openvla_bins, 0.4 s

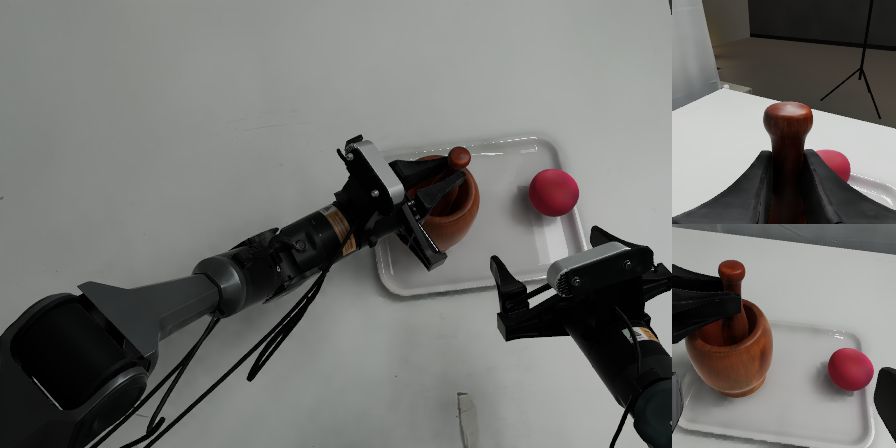R 210 30 821, -26 -57 78, 95 -28 12, 100. L 120 -54 908, 84 -43 32, 52 79 -31, 17. Camera 973, 0 -37 -93

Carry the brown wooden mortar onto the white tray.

128 128 128 128 128 128 255 128 129 130 127 127 129 142
